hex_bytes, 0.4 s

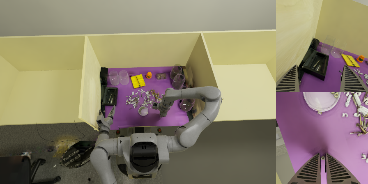R 215 1336 447, 0 100 -1, 29 1 96, 13. L -250 1195 459, -5 39 92, 94 -30 18, 119. Camera 1352, 0 89 46, 100 0 0

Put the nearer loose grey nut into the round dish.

8098078137F98057FCE3D800800800800800800020
